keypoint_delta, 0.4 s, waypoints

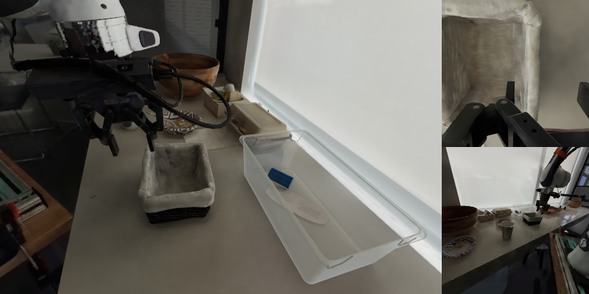R -148 253 340, 11 99 2, -98 11 -17, 64. Camera 396, 4 57 82, 100 -8 0

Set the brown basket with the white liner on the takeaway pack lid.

R519559511485504503495496495
